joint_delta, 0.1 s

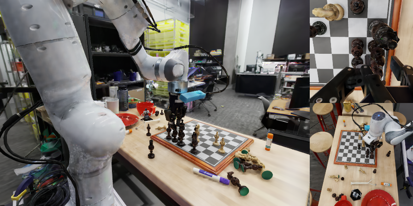R joints 5 -15 4 -147 3 133 -83, 421 66 105, 0 0 -100, -100 1 0, 33. Camera -103 -384 399, 64 73 -26, 75 -66 0

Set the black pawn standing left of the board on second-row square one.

R508448530531509422569501
